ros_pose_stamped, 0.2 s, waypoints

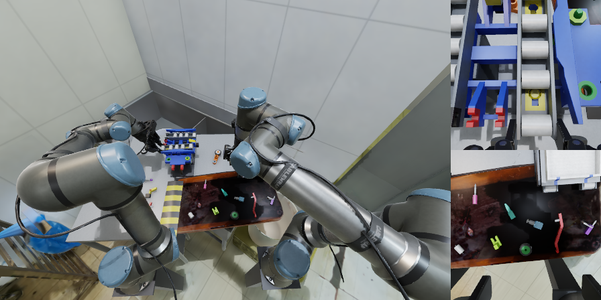R 320 -144 359, 0 -1 -100, 0 -100 1, 88. L 565 274 171, 1 -47 -88, -100 -2 0, 39. Camera -92 -51 951, 63 -4 -77, -4 -100 2
right_pose: {position: {x: 0.3205, y: -0.1442, z: 0.3593}, orientation: {x: 1.000, y: 0.001, z: -0.001, w: 0.003}}
right_gripper: {position: 0.0876}
left_pose: {position: {x: 0.5654, y: 0.2738, z: 0.1711}, orientation: {x: 0.692, y: -0.680, z: 0.173, w: 0.170}}
left_gripper: {position: 0.0392}

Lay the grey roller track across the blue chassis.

left_pose: {position: {x: 0.5643, y: 0.2725, z: 0.1699}, orientation: {x: 0.692, y: -0.680, z: 0.170, w: 0.170}}
left_gripper: {position: 0.0000}
